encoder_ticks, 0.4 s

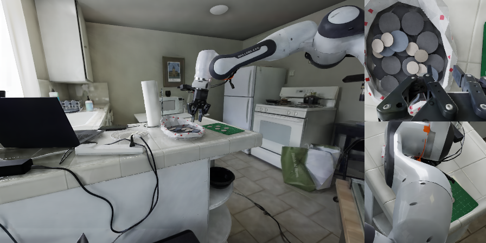R joints -42 40 58 -91 -38 119 -136, 716 39 69, 16 3 -99, -35 -93 -9, 42. Camera 230 694 237, 65 -73 -21, -75 -67 -2
1565,2502,2711,1015,1618,3406,498,42

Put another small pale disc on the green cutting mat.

1646,2557,2675,1095,1588,3400,522,41
